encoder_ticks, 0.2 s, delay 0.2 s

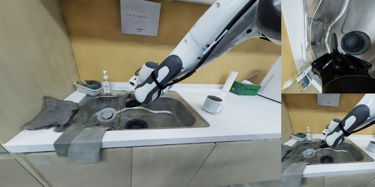R joints 21 40 1 -100 -14 170 -69, 725 299 297, 48 14 -87, -85 -19 -50, 10. Camera 125 363 662, 88 -14 -45, -13 -99 6
2284,2500,2061,908,1889,3987,1257,10

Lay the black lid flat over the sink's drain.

2315,2558,2032,776,1938,4226,1130,0
